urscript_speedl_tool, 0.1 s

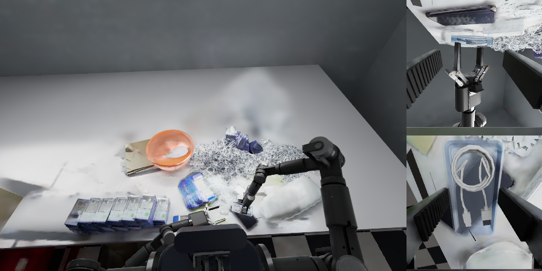R 222 1206 510, -13 99 -1, 23 4 97, 62. L 99 1184 471, 90 24 36, -37 1 93, 74. Camera 1280, -1 74 67, 100 1 0

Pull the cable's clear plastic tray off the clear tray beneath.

speedl(in_tool([0.009, -0.009, -0.012, 0.07, 0.10, -0.58]), a=5) # right
rq_move(57) # right
speedl(in_tool([0.005, 0.004, 0.019, 0.00, 0.00, 0.00]), a=5) # left
rq_move(0) # left
